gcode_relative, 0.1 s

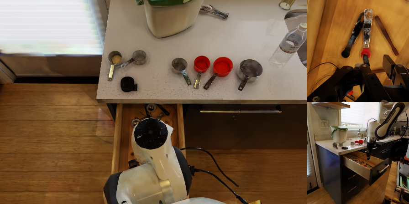R 358 81 -45, 1 1 -100, -8 100 1, 29. Camera 224 104 691, 44 -11 -89, -24 -97 0

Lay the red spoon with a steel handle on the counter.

G91 G1 X0.1 Y-0.1 Z-11.4
